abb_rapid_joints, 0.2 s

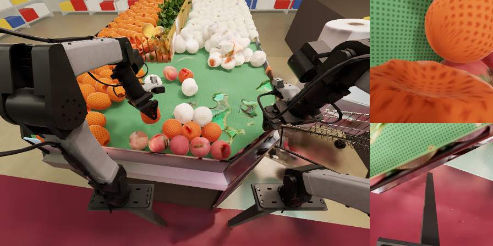R joints 10 58 59 -80 0 -1, 169 -242 135, 19 4 -98, 19 -98 -1, 94. L joints -7 96 78 -76 15 39, 272 198 91, -11 -24 -96, -70 -67 25, 81. Camera -121 36 511, 63 4 -78, 1 -100 -4
T_ROB_R: MoveAbsJ [10.5,58.1,59.3,-79.6,0.0,-0.9], vmax, fine, tool0;
T_ROB_R: g_MoveTo 93.5;
T_ROB_L: MoveAbsJ [-7.2,95.9,77.8,-76.2,15.1,38.6], vmax, fine, tool0;
T_ROB_L: g_MoveTo 80.8;

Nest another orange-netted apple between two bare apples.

T_ROB_R: g_MoveTo 94.0;
T_ROB_L: MoveAbsJ [-7.2,95.8,77.8,-74.9,14.9,38.7], vmax, fine, tool0;
T_ROB_L: g_MoveTo 76.2;
